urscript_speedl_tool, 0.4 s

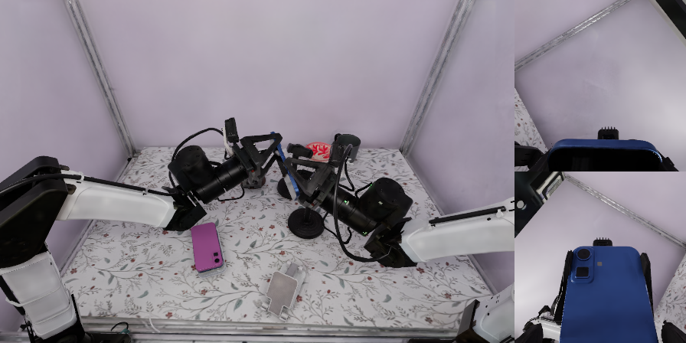R 61 359 428, -81 -30 51, 4 83 55, 93. L 34 332 481, 84 -29 46, 0 -85 -53, 71. Camera 668, -1 64 77, 100 2 0

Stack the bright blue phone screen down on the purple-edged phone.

speedl(in_tool([-0.004, 0.001, -0.002, -0.01, -0.01, 0.00]), a=5) # right
rq_move(107) # right
speedl(in_tool([0.000, 0.000, 0.000, 0.00, 0.00, 0.00]), a=5) # left
rq_move(108) # left
